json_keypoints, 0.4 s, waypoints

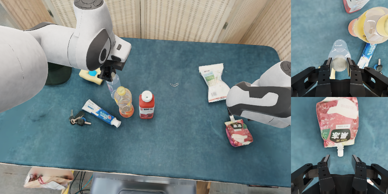R 455 -364 69, 0 1 -100, -15 99 1, 45. L 527 170 180, 0 0 -100, -97 22 0, 29. Camera 150 2 813, 42 3 -91, 9 -100 0
{"right": {"points": [455.2, -364.9, 189.3, 459.8, -396.3, 69.1, 449.9, -332.1, 69.5]}, "left": {"points": [526.4, 169.4, 299.6, 502.7, 175.4, 179.5, 550.8, 164.3, 179.6]}}

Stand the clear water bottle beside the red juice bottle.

{"right": {"points": [455.1, -365.0, 189.3, 459.8, -396.5, 69.1, 449.8, -332.4, 69.4]}, "left": {"points": [525.5, 169.8, 334.3, 515.7, 172.2, 214.3, 535.5, 167.9, 214.3]}}
